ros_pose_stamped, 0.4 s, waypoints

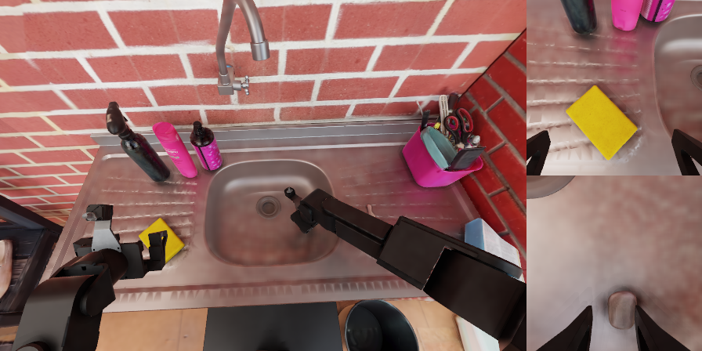R 447 -101 -96, -1 1 -100, 61 -79 -1, 34. L 335 294 152, 67 4 -74, 7 -100 1, 99. Base. Camera 222 27 598, 51 2 -86, 1 -100 -1
right_pose: {position: {x: 0.4469, y: -0.1013, z: -0.0962}, orientation: {x: -0.946, y: -0.324, z: 0.002, w: 0.004}}
right_gripper: {position: 0.0342}
left_pose: {position: {x: 0.3347, y: 0.2939, z: 0.1524}, orientation: {x: -0.932, y: -0.035, z: -0.360, w: 0.010}}
left_gripper: {position: 0.0992}
base: {forward: 0.0000, left: 0.0000, turn_left: 0.000}

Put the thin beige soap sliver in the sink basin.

right_pose: {position: {x: 0.4462, y: -0.0870, z: -0.0660}, orientation: {x: -0.952, y: -0.307, z: 0.009, w: 0.003}}
right_gripper: {position: 0.0344}
left_pose: {position: {x: 0.3348, y: 0.2937, z: 0.1523}, orientation: {x: -0.932, y: -0.035, z: -0.360, w: 0.010}}
